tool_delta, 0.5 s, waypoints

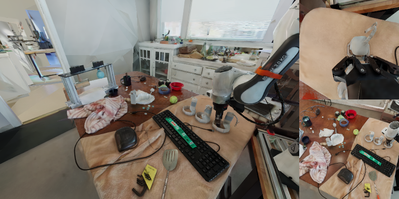R 419 484 528, 23 97 2, -54 15 -83, 27. Camera 522, -1 51 86, 100 1 0

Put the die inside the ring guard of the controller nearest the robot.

R490486368497497499501
